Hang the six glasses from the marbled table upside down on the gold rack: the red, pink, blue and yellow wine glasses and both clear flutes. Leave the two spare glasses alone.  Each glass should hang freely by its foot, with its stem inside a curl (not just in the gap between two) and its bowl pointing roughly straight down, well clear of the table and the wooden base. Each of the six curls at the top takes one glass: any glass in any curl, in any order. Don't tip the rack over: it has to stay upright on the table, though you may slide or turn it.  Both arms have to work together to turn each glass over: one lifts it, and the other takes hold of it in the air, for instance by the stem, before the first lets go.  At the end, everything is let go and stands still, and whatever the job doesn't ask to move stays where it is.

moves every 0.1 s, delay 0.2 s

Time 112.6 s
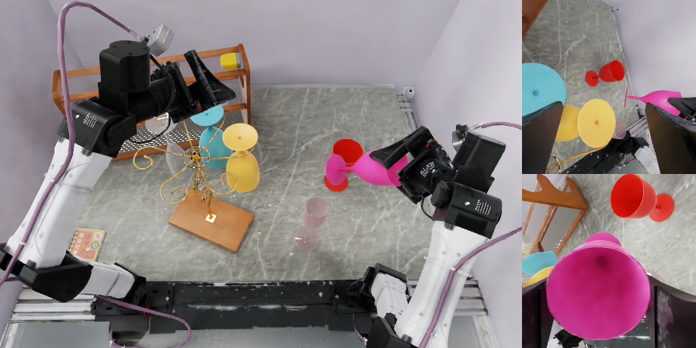C559 R565656352479553582564571470082 L478630373562534570567430475089

R478448519515501528490 L530471498495499471500
R479446518514500528490 L530471499495499471500
R479446517514499528490 L529469499495499471500
R480445515514497529490 L529469500495499471500
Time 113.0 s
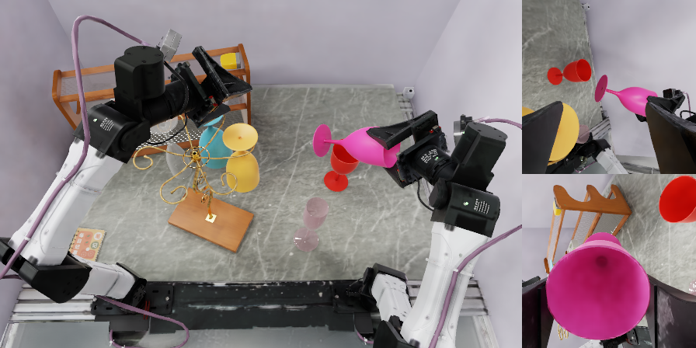C559 R559645357470537588544587478082 L488627372569526568548414483089

R481447513513497527490 L526471501495498472500
R486459510510497521490 L519475503497498478500
R487468508508496518490 L516479505497497480500
R488473506507496516490 L514481506498497483500
